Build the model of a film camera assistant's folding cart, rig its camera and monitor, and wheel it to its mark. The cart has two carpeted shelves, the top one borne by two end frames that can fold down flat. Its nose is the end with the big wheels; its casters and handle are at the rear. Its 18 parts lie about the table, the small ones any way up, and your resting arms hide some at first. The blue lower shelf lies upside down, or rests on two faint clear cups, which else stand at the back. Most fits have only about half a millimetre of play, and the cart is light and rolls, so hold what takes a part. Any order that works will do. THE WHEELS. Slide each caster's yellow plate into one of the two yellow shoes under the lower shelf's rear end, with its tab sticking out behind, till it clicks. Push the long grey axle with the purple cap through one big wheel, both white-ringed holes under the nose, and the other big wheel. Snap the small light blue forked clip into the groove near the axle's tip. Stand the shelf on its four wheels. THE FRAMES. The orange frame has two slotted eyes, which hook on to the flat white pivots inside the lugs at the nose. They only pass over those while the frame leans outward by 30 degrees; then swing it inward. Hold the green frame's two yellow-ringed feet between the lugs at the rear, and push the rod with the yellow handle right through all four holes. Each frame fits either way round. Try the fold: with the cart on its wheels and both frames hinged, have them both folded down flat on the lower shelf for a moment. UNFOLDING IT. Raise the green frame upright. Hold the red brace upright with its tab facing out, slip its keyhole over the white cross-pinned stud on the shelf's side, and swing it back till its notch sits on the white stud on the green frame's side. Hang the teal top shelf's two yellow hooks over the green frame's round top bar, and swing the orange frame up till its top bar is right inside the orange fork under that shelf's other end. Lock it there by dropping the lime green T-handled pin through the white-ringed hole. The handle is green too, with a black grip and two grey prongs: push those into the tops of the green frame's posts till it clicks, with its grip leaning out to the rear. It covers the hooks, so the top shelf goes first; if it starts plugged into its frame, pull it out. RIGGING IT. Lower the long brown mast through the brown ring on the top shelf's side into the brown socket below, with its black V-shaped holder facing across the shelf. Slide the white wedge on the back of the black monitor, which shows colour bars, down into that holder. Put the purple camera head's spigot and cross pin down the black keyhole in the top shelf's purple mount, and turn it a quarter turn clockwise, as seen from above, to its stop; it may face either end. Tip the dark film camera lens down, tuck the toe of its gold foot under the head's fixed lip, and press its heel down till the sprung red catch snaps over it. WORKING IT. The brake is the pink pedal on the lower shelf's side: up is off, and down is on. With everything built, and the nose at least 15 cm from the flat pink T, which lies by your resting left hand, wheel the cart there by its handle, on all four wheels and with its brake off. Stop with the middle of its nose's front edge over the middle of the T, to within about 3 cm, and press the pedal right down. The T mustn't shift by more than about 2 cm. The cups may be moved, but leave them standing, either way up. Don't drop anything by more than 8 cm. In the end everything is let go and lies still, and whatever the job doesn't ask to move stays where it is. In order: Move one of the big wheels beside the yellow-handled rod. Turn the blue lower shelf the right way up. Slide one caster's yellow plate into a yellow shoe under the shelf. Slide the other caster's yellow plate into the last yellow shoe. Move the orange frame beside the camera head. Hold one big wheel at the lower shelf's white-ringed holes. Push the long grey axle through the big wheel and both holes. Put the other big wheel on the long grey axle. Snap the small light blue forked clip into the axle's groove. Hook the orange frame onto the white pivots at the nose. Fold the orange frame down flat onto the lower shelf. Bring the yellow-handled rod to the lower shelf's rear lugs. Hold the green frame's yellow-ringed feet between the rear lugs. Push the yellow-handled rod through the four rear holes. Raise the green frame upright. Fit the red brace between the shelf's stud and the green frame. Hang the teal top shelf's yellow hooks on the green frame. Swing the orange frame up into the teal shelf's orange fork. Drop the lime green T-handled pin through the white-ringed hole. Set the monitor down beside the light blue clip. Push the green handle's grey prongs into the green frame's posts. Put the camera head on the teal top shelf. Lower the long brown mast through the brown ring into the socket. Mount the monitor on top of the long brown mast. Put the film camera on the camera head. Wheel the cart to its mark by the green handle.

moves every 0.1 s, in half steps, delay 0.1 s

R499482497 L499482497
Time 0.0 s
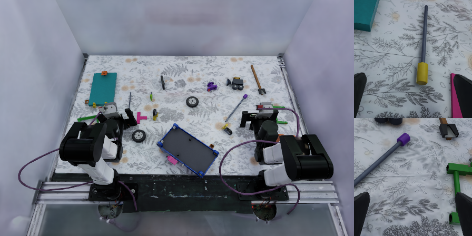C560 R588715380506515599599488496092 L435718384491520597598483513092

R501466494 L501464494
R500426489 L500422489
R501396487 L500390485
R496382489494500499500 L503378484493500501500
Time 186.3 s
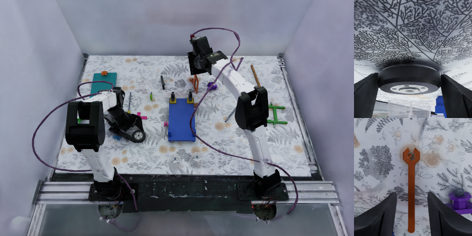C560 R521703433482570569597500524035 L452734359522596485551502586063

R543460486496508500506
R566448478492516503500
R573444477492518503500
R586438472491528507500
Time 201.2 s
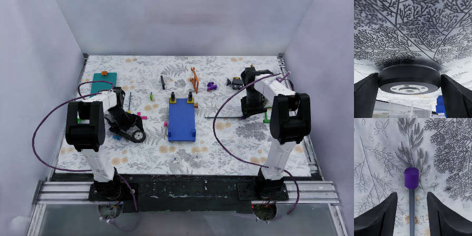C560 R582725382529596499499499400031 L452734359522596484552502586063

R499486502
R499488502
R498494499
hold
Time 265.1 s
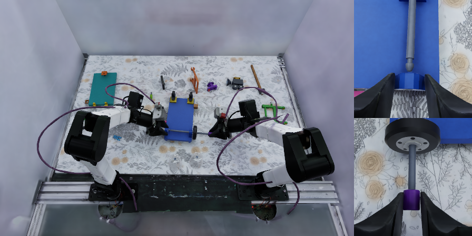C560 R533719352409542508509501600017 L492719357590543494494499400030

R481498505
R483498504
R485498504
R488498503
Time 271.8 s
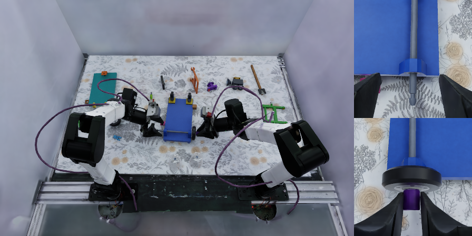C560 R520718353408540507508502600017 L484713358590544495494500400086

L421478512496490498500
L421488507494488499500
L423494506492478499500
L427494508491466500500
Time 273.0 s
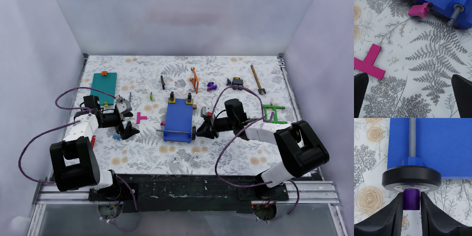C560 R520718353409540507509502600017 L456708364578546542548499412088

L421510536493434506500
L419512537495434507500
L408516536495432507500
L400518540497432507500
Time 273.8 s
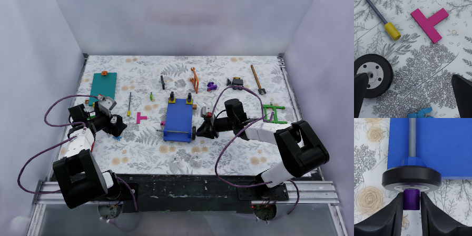C560 R520718353409540507509502600017 L434713371549550571583497444088

L442522523502484505500
L455516518501488507500
L461514516503492508500
L464508517506494507500
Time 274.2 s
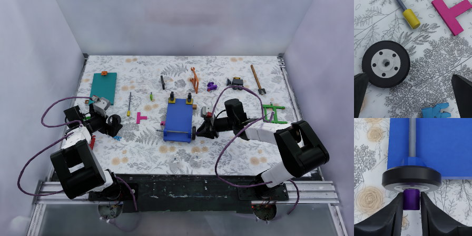C560 R520718353409540507509502600017 L430716372546551572586496448088

L462508518506494507500
L463508519504496506500
L466506518506498507500
L467500521507498505500
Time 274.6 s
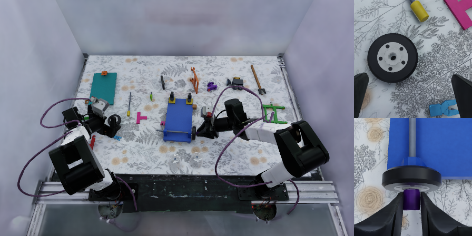C560 R520718353409540507509502600017 L427719372545553572586496450088

L469496521508498506500
L475490522508498506500
L478490521508498506500
L480488520508498506500
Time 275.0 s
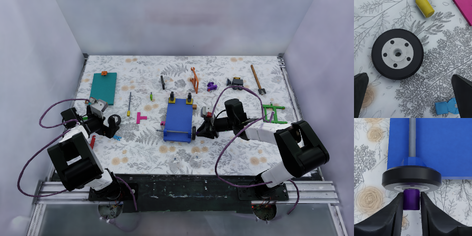C560 R520718353409540507509502600017 L425720372545553572586496450088

L480488520508498506500
L480488520508498506500
L480488520507498505500
L483490519507498503500
L488494512
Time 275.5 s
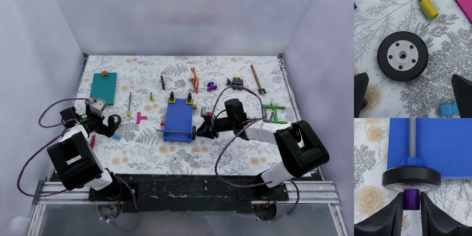C560 R520718353409540507509502600017 L424719374543552574587499450088

L494498504
hold
hold
L503502497
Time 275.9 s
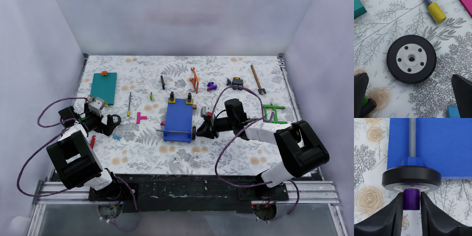C560 R520718353409540507509502600017 L423718375543551575587500450088

L503502497
hold
hold
L503502497
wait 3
L508514508
L513524516
L511526516
L513532514
L509530515
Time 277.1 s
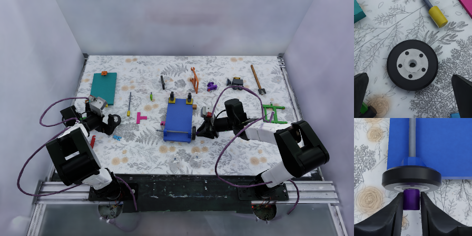C560 R520718353409540507509502600017 L424720377544550575586500449088

L510530517
L507532514495496502500
L505526509495494502500
L501524507497494503500
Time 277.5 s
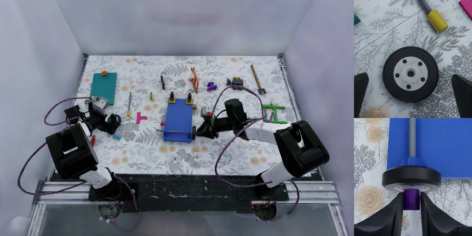C560 R520718353409540507509501600017 L425723379545549575586500448088

L503524508497494503500
L505528509495494502500
L505528509495494502500
L502524505495494502500
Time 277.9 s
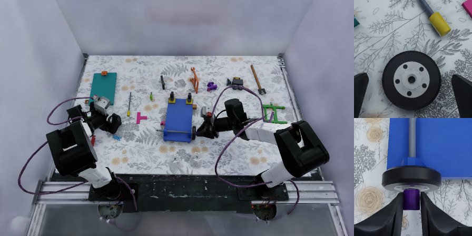C560 R520718353409540507509501600017 L426725381545549575586500449088

L499518502495494502500
L498516499495494502500
L499514497495496502500
L499514497495496502500
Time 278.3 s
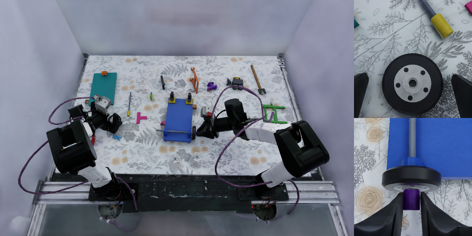C560 R520718353409540507509501600017 L426725381544549575586500449088

L500516496495496502500
L502514496496496500500
L502510496
L498504499
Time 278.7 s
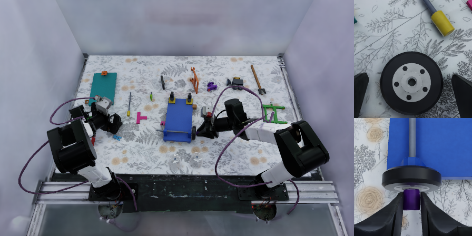C560 R520718353409540507509501600017 L426727381543551575587500450088

hold
hold
hold
L500498500500500500460
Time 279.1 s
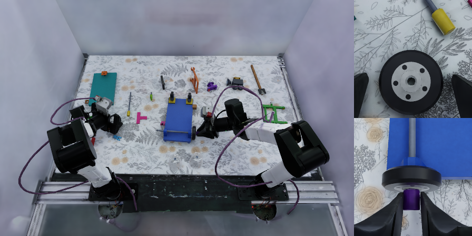C560 R520718353409540507509501600017 L426727381542551575587500451088

L500498500500500500460
L500500500500500500460
L500498500500500500460
L500500500500502500460
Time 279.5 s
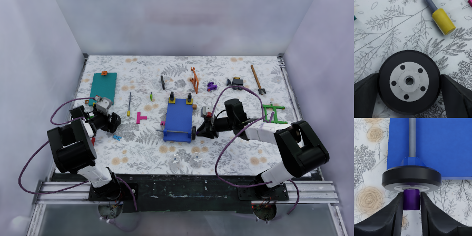C560 R520718353409540507509501600017 L426727381542551575587500451063

L500498500500502500460
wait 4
L502480501
L502462501
L528436490
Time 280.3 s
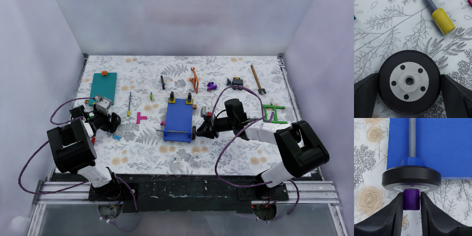C560 R520718353409540507509501600017 L426727380543552574587498451063

L551410483
L569414477494494493490
L573438473479486482490
L553478473462476473490
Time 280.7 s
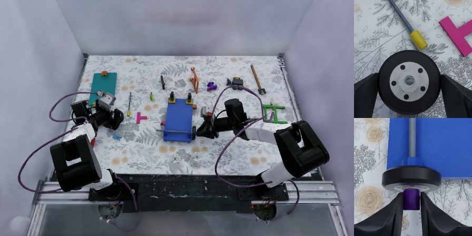C560 R520718353409540507509501600017 L436713378545550574586499448063

L533496479453470469490
L519498486453468467490
L513496490455468468490
L515500491455468468490
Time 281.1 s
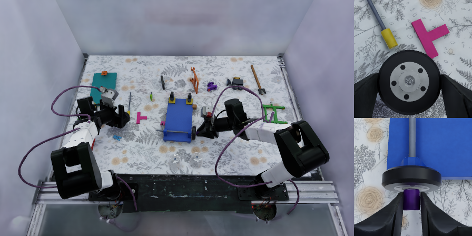C560 R520718353409540507509501600017 L440713376545558567589476461063

L516502489453470469490
L517500492454470469490
L517500492454470469490
L517500492455468472490
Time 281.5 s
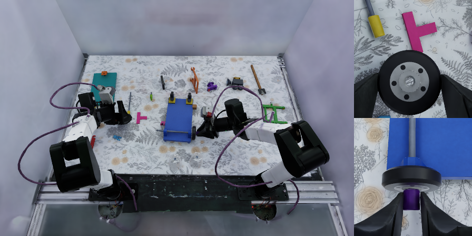C560 R520718353409540507509501600017 L442713375547565559587456479063

L519500491455468474490
L518498493455468474490
L518498493454468476490
L517498492454466476490
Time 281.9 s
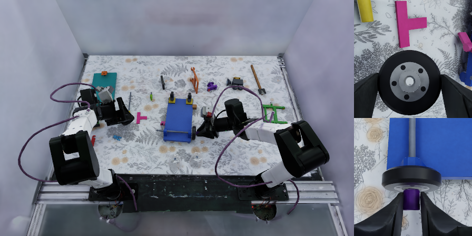C560 R520718353409540507509501600017 L445714374548571551582443501063

L519498491453466478490
L519498491454466480490
L518498493454466480490
L517498492453466482490
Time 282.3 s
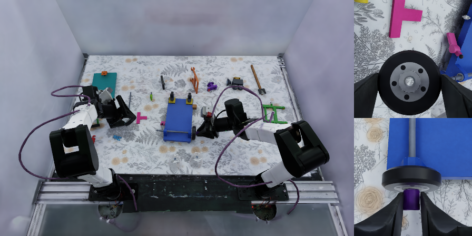C560 R520718353409540507509501600017 L447715373550576542574438525063

L517500492451464483490
L517500490450464485490
L518500488452464486490
L518498488451464487490
